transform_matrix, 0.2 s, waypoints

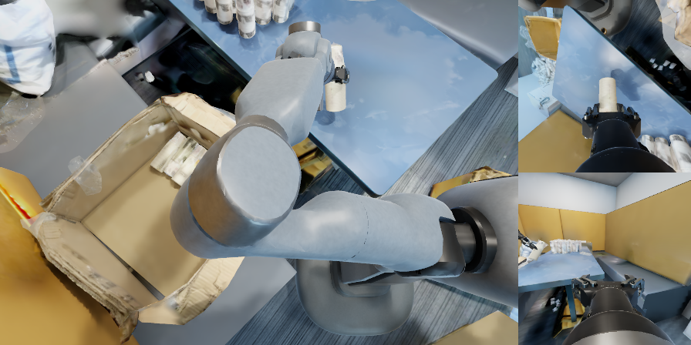R 305 -441 444, 89 39 -25, 41 -91 2, 103. L 440 257 416, 40 -44 -81, 21 90 -38, 50. Camera -23 470 1091, 28 0 -96, -1 -100 0
right matrix: 0.218 0.409 0.886 0.305 0.121 -0.912 0.391 -0.441 0.969 0.022 -0.248 0.444; gripper: 0.103
left matrix: -0.892 0.210 0.401 0.440 0.016 0.900 -0.435 0.257 -0.452 -0.382 -0.806 0.416; gripper: 0.050

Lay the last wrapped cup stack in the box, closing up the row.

left matrix: -0.920 -0.189 0.343 0.390 -0.306 0.894 -0.327 0.343 -0.245 -0.406 -0.881 0.406; gripper: 0.010
